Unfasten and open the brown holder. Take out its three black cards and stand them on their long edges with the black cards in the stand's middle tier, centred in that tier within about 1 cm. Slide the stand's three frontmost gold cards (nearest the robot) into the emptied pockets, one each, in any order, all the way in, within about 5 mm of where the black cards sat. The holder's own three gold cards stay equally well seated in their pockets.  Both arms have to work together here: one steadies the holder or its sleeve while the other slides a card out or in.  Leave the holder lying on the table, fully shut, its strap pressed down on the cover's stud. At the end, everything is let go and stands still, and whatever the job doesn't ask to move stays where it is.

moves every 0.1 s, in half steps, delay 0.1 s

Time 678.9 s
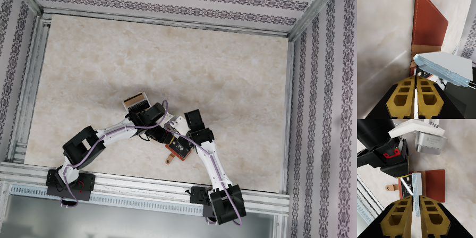C579 R505841295475597507567512574010 L490860295562571467562430464000

R498504498510492479500 L490510497
R500504500512492478500 L490510497
R502502504508496483500 L490510497
R509500507507500489500 L490510497
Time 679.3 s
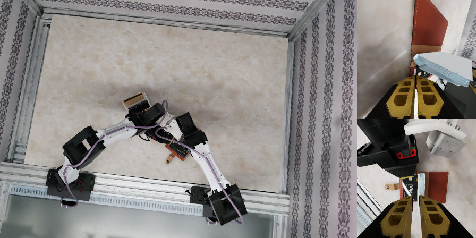C579 R502842293482598508562504579010 L490860295562571467562430464000

R511500509505504493500 L490510497
R509500507503504494500 L490510497
R509498507503502496500 L490510497
R509498505 L490510497
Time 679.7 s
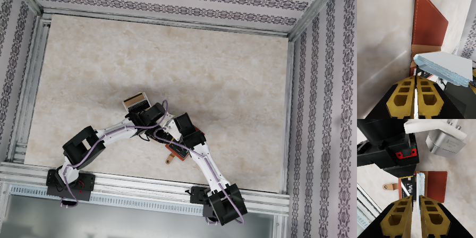C579 R503842293485598510562502579010 L490860295562571467562430464000

R507498505 L490510497
R504498503 L490510497
R502498504 L490510497
L490510497
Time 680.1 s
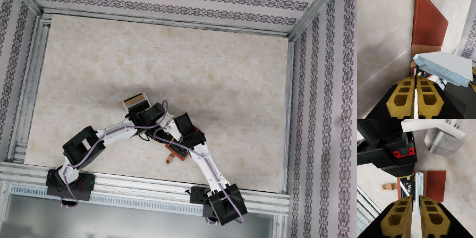C579 R503842293486598510562501578010 L490860295562571467562430464000

L490510497
L490510497
R500498502 L490510497
R500498504 L490510497
R503498506 L490510497
R503498506 L490510497
R503498506 L490510497
R503498506 L490510497
